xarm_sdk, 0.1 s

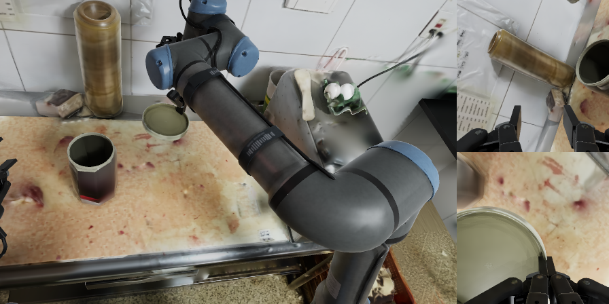R 615 -124 283, -8 9 -99, 68 -72 -13, 1. L 414 243 371, 88 -32 -34, -44 -35 -83, 44. Camera 5 1 969, 54 -27 -80, -16 -96 22
right.set_servo_cartesian([615.4, -123.6, 282.7, -172.8, -0.2, 43.6])
right.set_gripper_position(13)
left.set_servo_cartesian([414.1, 243.3, 370.6, -112.3, -26.7, -99.5])
left.set_gripper_position(427)

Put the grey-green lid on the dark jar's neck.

right.set_servo_cartesian([604.1, -55.6, 297.1, -170.7, -0.4, 47.4])
right.set_gripper_position(0)
left.set_servo_cartesian([424.5, 214.9, 354.4, -105.0, -15.2, -114.7])
left.set_gripper_position(430)
